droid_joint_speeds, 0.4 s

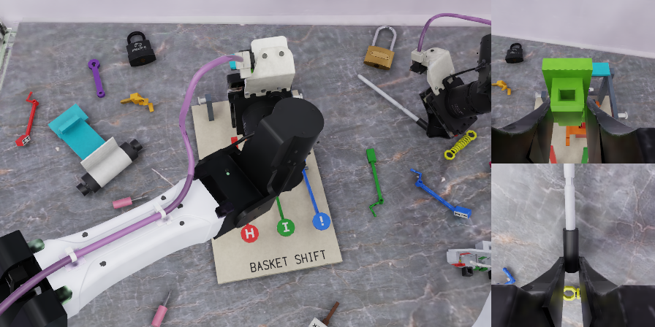R joints -11 128 99 -45 -23 -50, 471 -350 38, 32 34 -88, 68 -73 -4, 13. L joints -53 106 85 5 -62 -15, 413 4 277, 97 18 -14, 18 -98 1, 28. Camera 5 6 868, 42 1 -91, 0 -100 -1

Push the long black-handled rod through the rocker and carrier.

[0.00, 0.01, 0.02, -0.01, -0.01, 0.00, 1.00, 0.00, 0.00, 0.00, 0.00, 0.00, 0.00, 1.00]
